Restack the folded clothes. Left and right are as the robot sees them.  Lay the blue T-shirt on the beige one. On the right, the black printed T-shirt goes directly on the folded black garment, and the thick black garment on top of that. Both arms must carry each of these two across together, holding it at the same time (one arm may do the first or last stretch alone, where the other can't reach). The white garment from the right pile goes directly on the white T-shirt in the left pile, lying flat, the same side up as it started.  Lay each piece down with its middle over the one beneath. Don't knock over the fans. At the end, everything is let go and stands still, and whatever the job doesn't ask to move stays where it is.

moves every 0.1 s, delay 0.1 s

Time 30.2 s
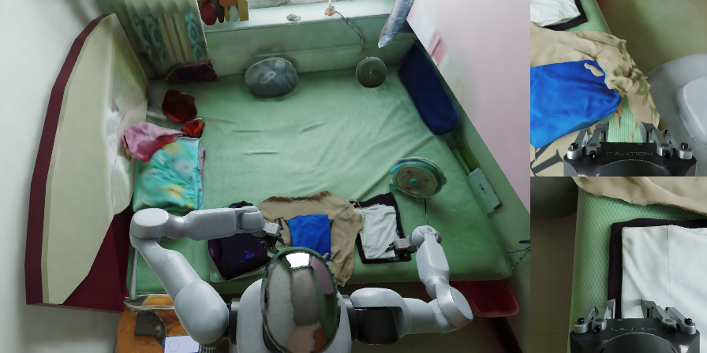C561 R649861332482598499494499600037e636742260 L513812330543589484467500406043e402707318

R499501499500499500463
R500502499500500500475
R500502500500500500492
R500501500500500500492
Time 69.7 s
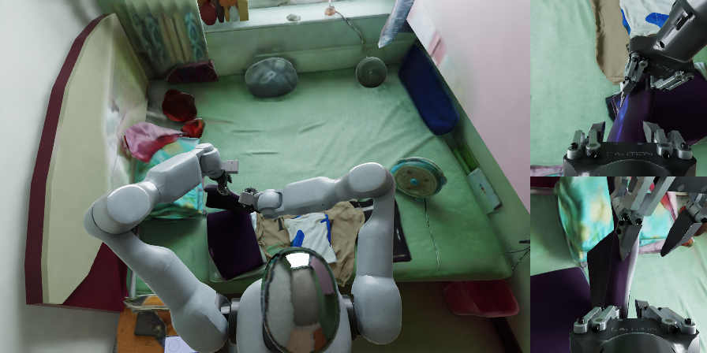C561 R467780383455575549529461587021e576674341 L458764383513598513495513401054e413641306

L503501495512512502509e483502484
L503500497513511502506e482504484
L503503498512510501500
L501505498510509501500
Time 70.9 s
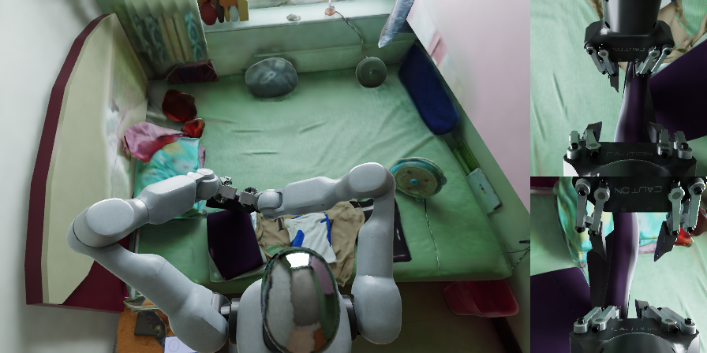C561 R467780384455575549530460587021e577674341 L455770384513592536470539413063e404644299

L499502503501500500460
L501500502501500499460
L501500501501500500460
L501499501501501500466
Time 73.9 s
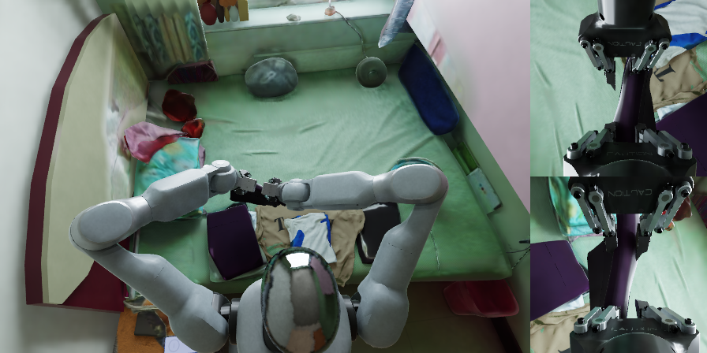C561 R496758382465578552526455585021e594647324 L482751382525589538474544414024e406641298

R537496494500501495490 L536497496501502495490
R525497496500500497490 L525497497501502497490
R525498496500501497490e500480483 L525498497501501497490
R532498497500501495490e499477479 L532498497501501496490
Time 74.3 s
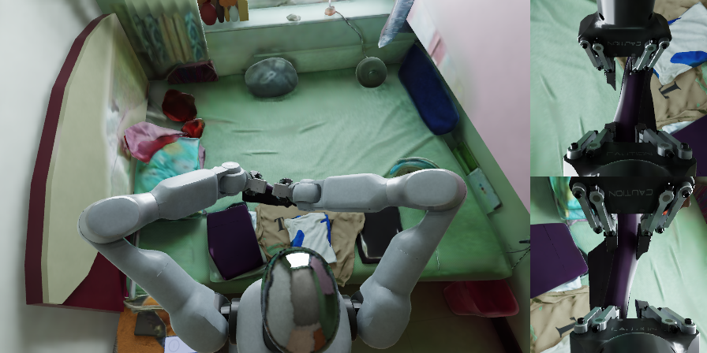C561 R507757381469580552524453585021e599642319 L493751381530587538475546415024e408642302

R538497497501501494490 L537498496501501495490
R525498498501501497490 L525498498501501497490
R525499497500501497490 L525499497500501497490
R532498498500501496490e501483480 L532499498500501495490
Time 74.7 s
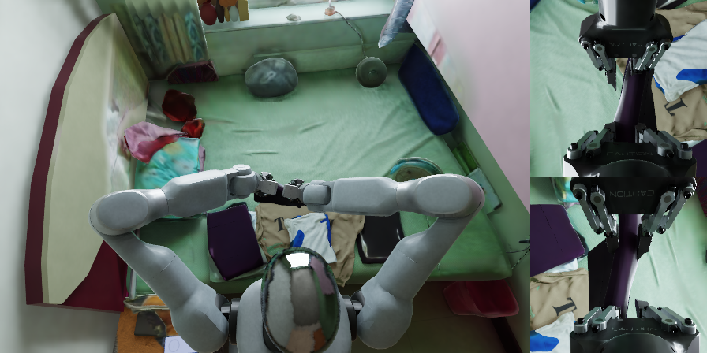C561 R520756380475581553522451584021e601635311 L505751380535585539478548415024e413643307

R538497499500501495490e500480477 L537498498501502494490
R526496500501501496490 L525497500501501496490
R525497500501501497490 L525498499501501497490
R532498499501501496490 L532499499501501496490e518499512
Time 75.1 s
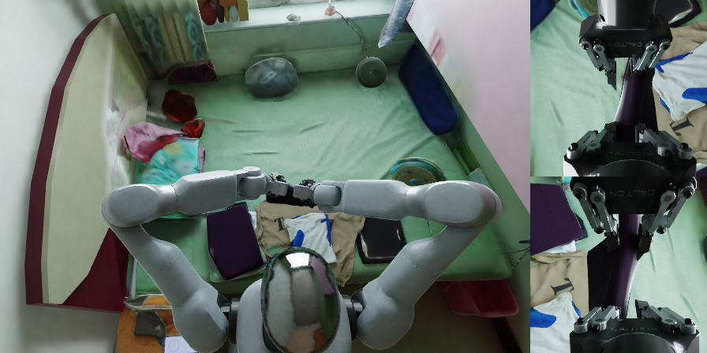C561 R532755379480582554519450584021e602630304 L517751379541582539480550416024e417645312

R538497498501502495490e502488480 L537499498501501495490e521500514
R525498499500501497490e494487486 L524499499501501496490
R525497500500501497490 L524498499501501496490
R532496500501501496490 L532498499501501495490
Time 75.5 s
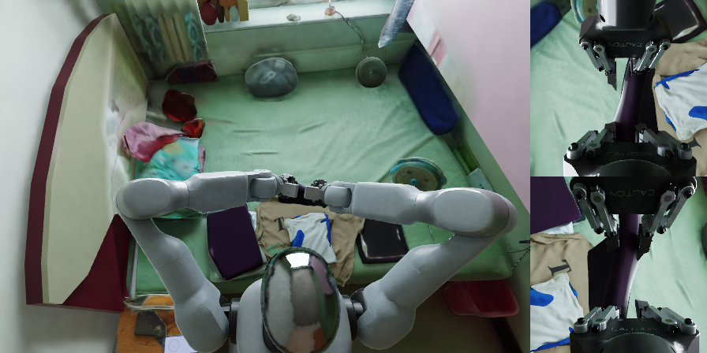C561 R544754378486583554517448584021e603627298 L529751379546580540482552416024e423645317

R538497499501502495490 L538499498501501495490
R525498499501501497490 L524499499500501497490e516499508
R524497500501501497490 L524498499500501497490e516500507
R531496500501501496490e498492485 L531498499501501495490
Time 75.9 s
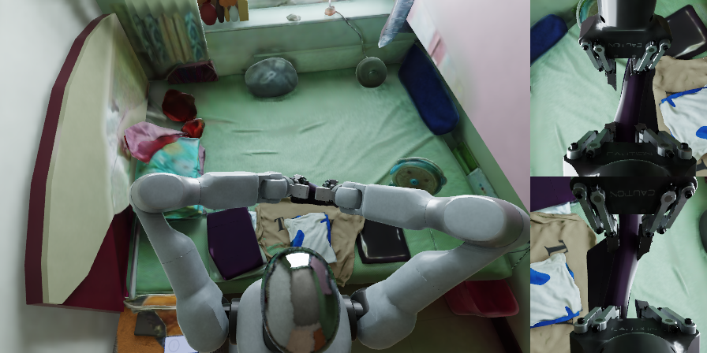C561 R556754378491583555515446583021e606625292 L541751378551577539485553417024e429647322

R537497498501502495490e498491484 L537499498501501494490
R525497499501501497490 L524499499501501496490
R524497500500501497490 L524499499500501497490
R532497500501501496490 L532499499500501496490
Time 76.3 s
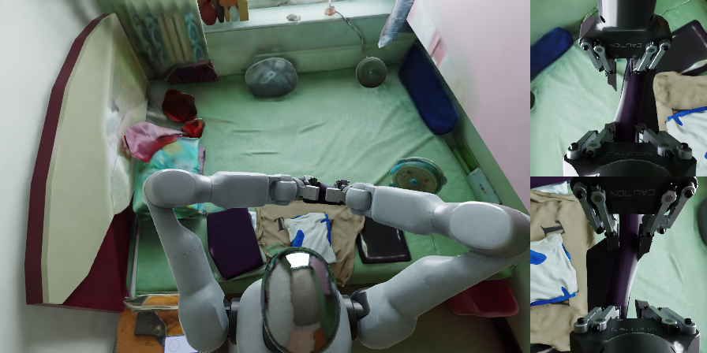C561 R568753377496583556512445583021e606623287 L552751378556573540487555417024e436650327

R538496500501502495490 L538498499501501495490
R524497499501501497490 L524498499501501496490
R524497500501501497490 L524498499501501496490e508515510
R531497500501501496490 L532499498501501495490e513521513
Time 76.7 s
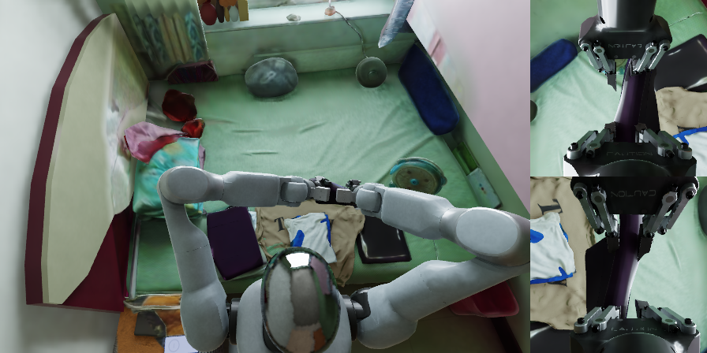C561 R580752377502583556509444582021e607622282 L564751377560569540489556418024e442654331

R537497499501502496490e516506484 L538499498500501494490
R524496500e518508487 L524498499500501496490
R523496501501501498490 L524498500501500496490
R530496501501501496490 L530498499501500496490
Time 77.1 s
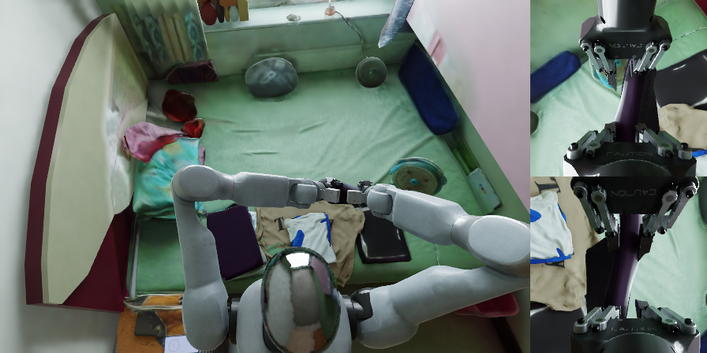C561 R591751376507582557507443582021e612623277 L576751377565565539492557418024e448661335

R531497499501502496490e513506487 L531499498500501496490e515522510
R521496501501501497490e516508488 L522498500500501497490e507520508
R517497501 L518499500500500497490
R516497501501501499490 L517499500501500497490
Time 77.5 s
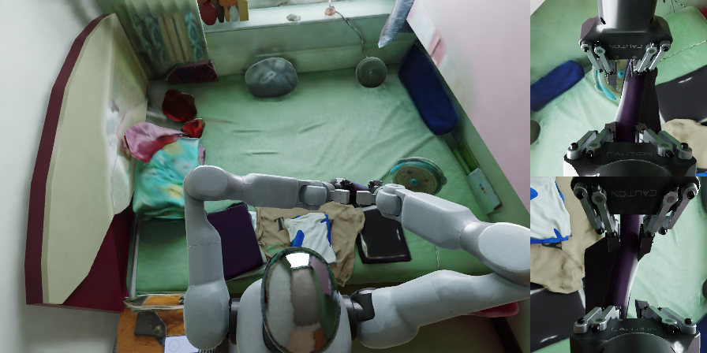C561 R602750375512581557504442582021e615624274 L586751376568562539494558419024e453667338

R514498501501501498490 L515499499
R511498501e511507493 L512499500500501498490
R509498501e514509491 L510499500e503511503
R507499501 L508499499e501511503
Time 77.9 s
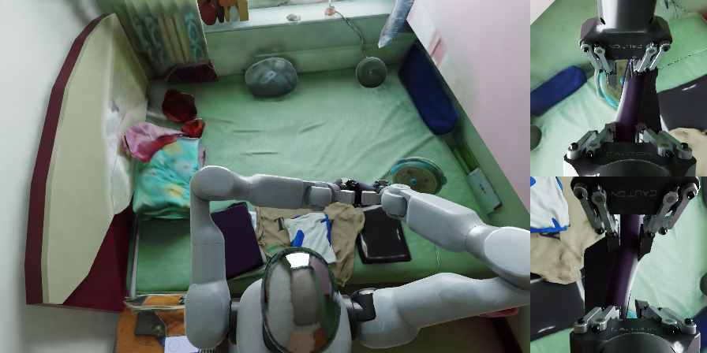C561 R607750375514581557503442581021e617625272 L592751376570560539496559419024e456670339

R506498501501501499490 L507499500500500499490
R507498502 L507499500
R507499501e509506494 L508499499500500498490
R507498501e511508493 L508499499
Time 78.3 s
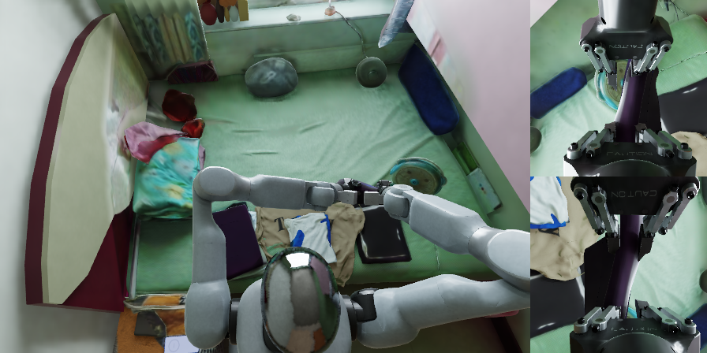C561 R609750375516580558503441581021e619627270 L594751376570559540496559419024e457673340

R504499501 L505499499
R502498502 L502499500
R501499502
R500499502
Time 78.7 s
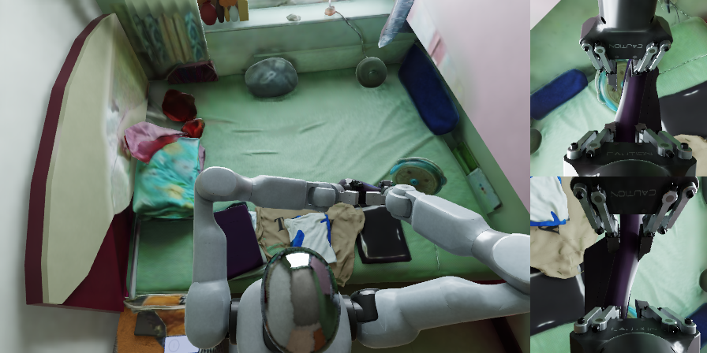C561 R611750375516580558503441581021e621628269 L595751376571558540497559419024e458674340

R500499502
R500499502
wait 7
L501500499500501500516
L501500499500500500516
L500501499500500500514
R503500499 L497503501500500501505
R503500499 L498503500
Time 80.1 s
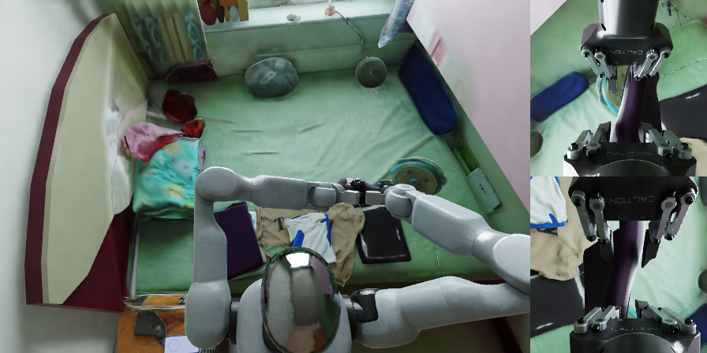C561 R610749375515580558503441581021e621628269 L596750376572557539497559419038e458674340

R502500499 L498502501
L498501501
L498500500500500500512
L497499499500500500512
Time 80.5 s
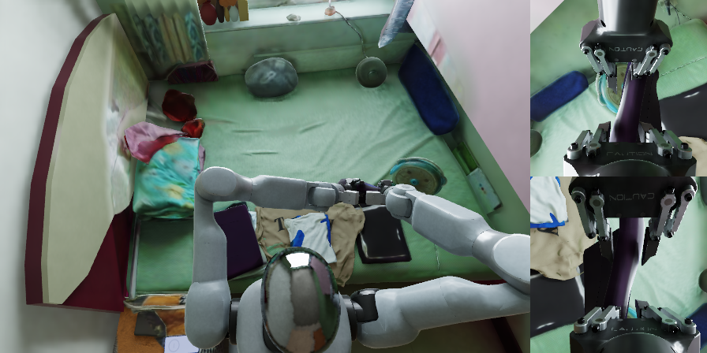C561 R610750375515580558503441581021e621628269 L596750376571558539497559419040e458674340

L494496497500500500509
L491494497
Re506505498 L483489494
Re507506497 L477485491
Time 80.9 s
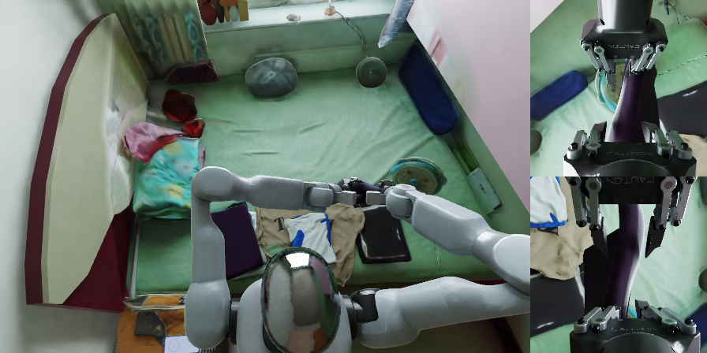C561 R611749375515580558503441581021e621629269 L592749375571558539497559419050e454672339

R501501503 L472484490
R504502506501499500490 L469487489500500501500
R506503506 L472490491
R511507508500499501490 L472494492498500501500
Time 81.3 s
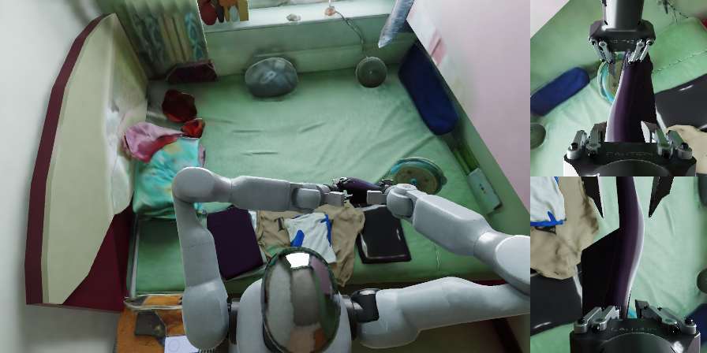C561 R611750377515580559503440580021e623631269 L580744372571558540497559419050e443668336

R515510513500498502490e518519502 L467498494497499501500
R517510513500498502490e522523500 L466498497498499501500
R519511517501498502490 L467503496497499502500
R523512521502498502490 L467505499497499502500
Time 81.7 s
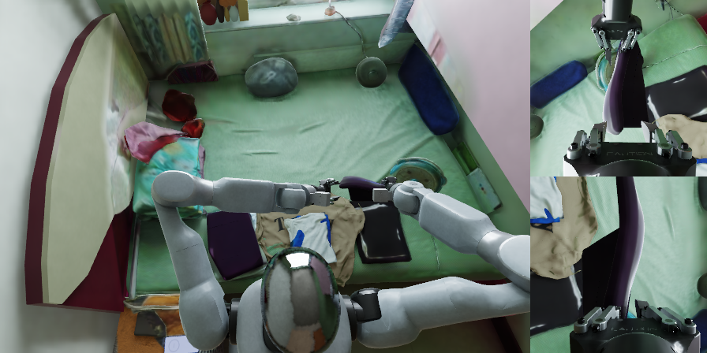C561 R616753382511580559501440580021e629637270 L567743370569561539497556417050e431665332

R526514522502498503490e522530504 L465506500497499502500e476489485
R527514522501497503490e524535502 L465506501497499502500e477488484
R527514524501497503490 L465507501497499502500
R528513525502498503490 L465508501496498502500
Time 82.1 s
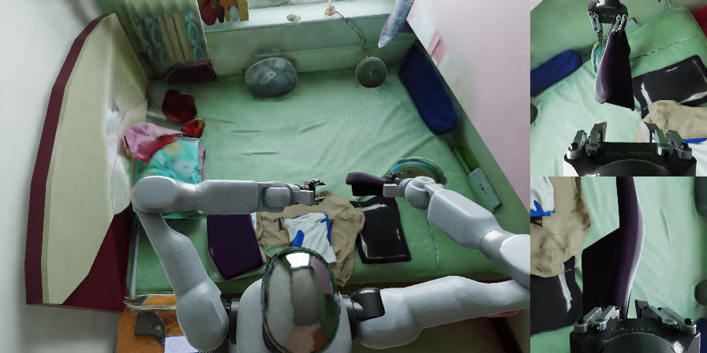C561 R625758391504579561499439579021e636647272 L553745370567565537497552415050e421662326

R519509514e515527500 L479504500
R520510514501499501490e516531499 L480503501499500501500
R520511521502497503490 L471505500498500502500
R529514523501498503490 L463507503497498502500
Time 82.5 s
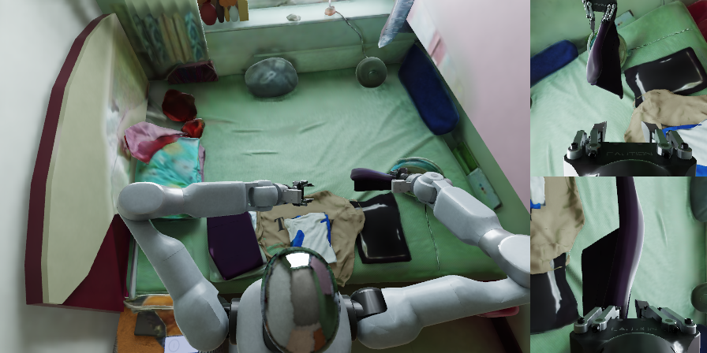C561 R632763398498578563498437578021e641656275 L542748370565568535497549413050e413661321

R521510513 L480504501
R521510513501500501490e505519508 L479504501498499502500
R521512519502497502490e504521514 L471505500497499502500
R530517520501498502490 L464506503497498502500
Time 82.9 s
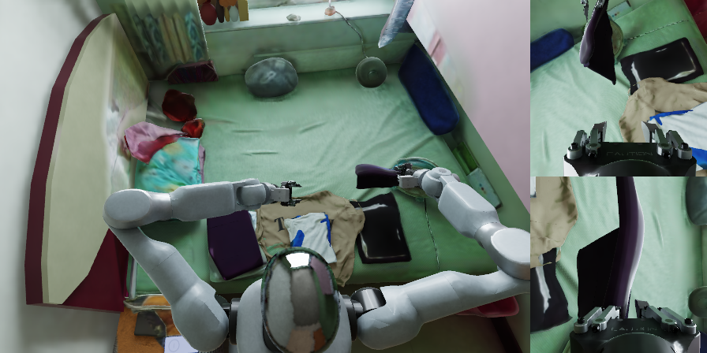C561 R638766405494577564497436577021e642661280 L532750370563570534497546411050e407661316

R522511512 L480504501
R518512509500500500490 L480503501498499501500
R516516510501499502490 L471505501497499501500
R522521510500499502490 L464506504497498502500
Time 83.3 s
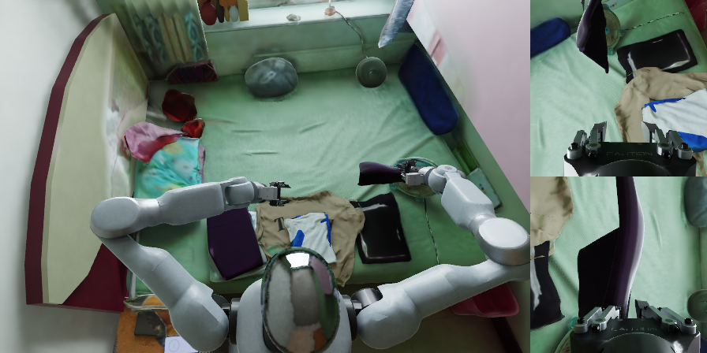C561 R646772412489575565496434575021e640666288 L519752370560573532497542409050e400662309

R518514505 L479503503
R514515501 L479502504498499501500
R510519498501500500490e503516502 L471505503497499501500
R511527495e504519503 L463506506497497502500e481512481
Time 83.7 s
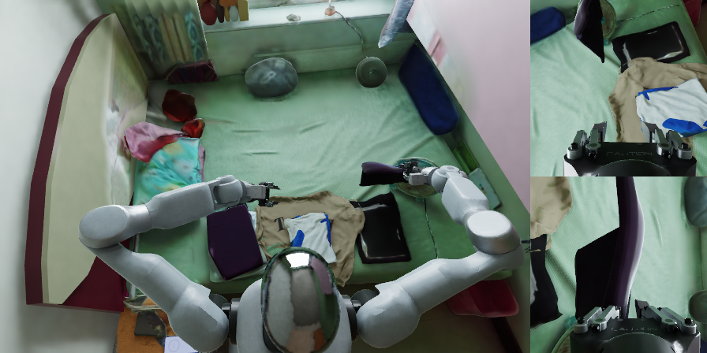C561 R650778415487575565496434575021e639671294 L508755370558576529497538407050e395663303

R510517496 L478503503e488510489
R507517490501501500490 L479503504499498501500
R504521485 L471505503498499502500
R504531477500501500490 L463506505497498502500
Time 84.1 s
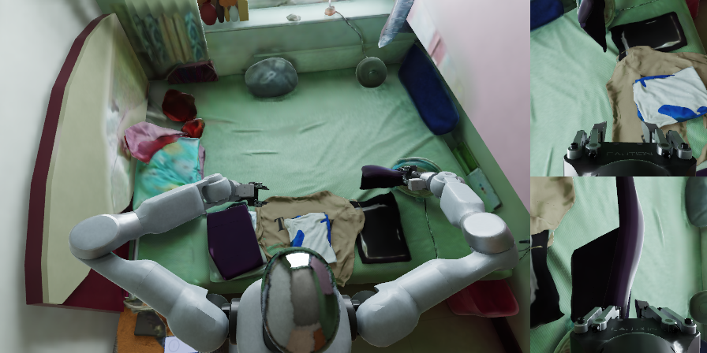C561 R652785413486573567496432573021e640675295 L497757371555578528498535406050e389666297

R504520485 L478502505
R504519482500500500490 L479503505498498501505
R505523476502500500490 L471504503497499501505e490511487
R505531468501501500490e510515481 L465505505497498502500e488514484
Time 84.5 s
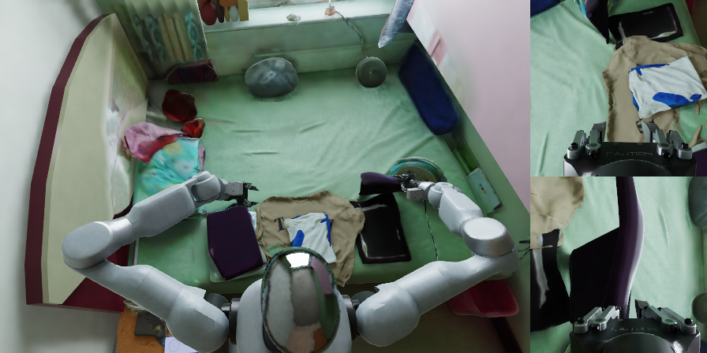C561 R652791409486572568495431572021e641678293 L488759371554580526499531405051e387667293

R504530468501501500490e510516480 L472504505498498501500
R502526471502501501490 L478503504499498501500
R503526470502501500490 L478504503498498501500
R503519478 L487501503
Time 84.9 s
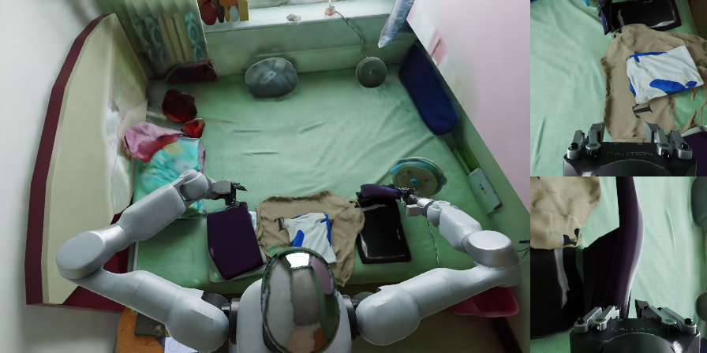C561 R653803397486569571496428569021e645684286 L475761372551583523500527404054e383671287

R503521476500501500490 L491500504
R504521475503501500490 L492500502
R505530466 L491501502
R504521476500500500490 L494500502
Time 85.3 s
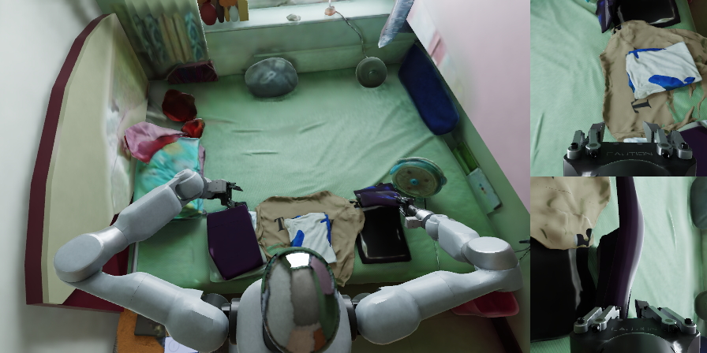C561 R653810389486566574497425566021e646687284 L471762372551583523501526404054e382672285

R503519478501500500490e503511492 L497499501
R504522473503501499490e503514492 L499499501
R506529466503501499490
R504520476
